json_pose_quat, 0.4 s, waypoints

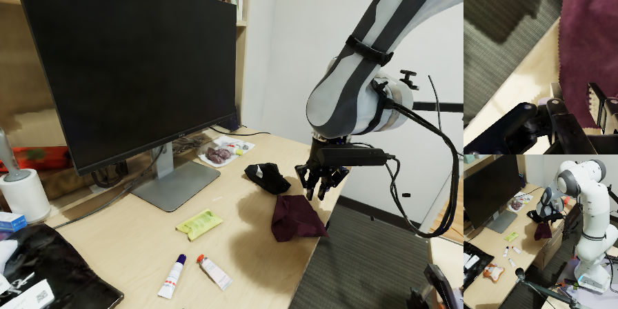R 402 -250 55, -1 -1 -100, 77 64 -1, 27. Camera 321 296 421, 49 -74 -46, -82 -57 5
{"arm": {"position": [0.402, -0.250, 0.055], "rotation": [0.004, -0.423, -0.906, 0.006], "gripper": 0.027}}

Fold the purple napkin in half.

{"arm": {"position": [0.404, -0.252, 0.013], "rotation": [0.001, -0.410, -0.912, 0.002], "gripper": 0.028}}
